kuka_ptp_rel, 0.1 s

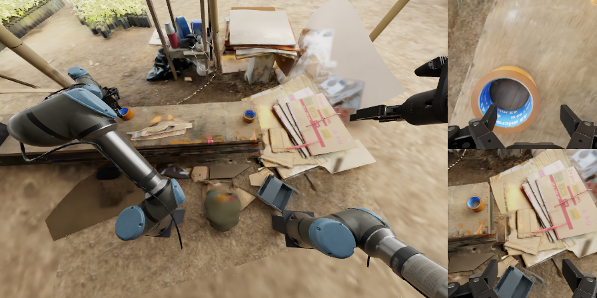R joints -73 -53 -112 -79 84 15, 365 -432 428, 47 0 -88, 0 -100 -1, 88. L joints -46 -137 -64 -68 91 103, 656 811 62, 0 0 -100, -87 -50 0, 87. Camera 76 5 770, 42 5 -91, 6 -100 -2

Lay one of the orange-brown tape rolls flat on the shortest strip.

L: PTP_REL {A1 -0.02, A2 -0.09, A3 -0.33, A4 0.41, A5 0.00, A6 -0.02}
L: GRIP(87.5)
